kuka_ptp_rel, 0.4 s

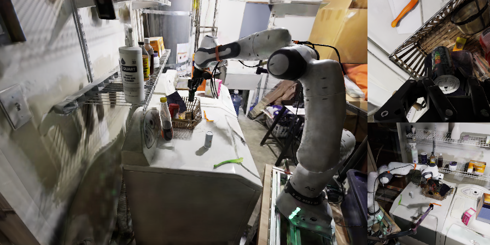R joints -32 25 2 -85 3 126 -13, 661 -364 196, 25 -7 -97, 29 96 0, 41. Camera 265 658 630, 34 -78 -53, -90 -43 6

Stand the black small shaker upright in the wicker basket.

PTP_REL {A1 -0.18, A2 2.17, A3 -0.04, A4 3.30, A5 -0.01, A6 -1.15, A7 -0.22}
GRIP(1.1)
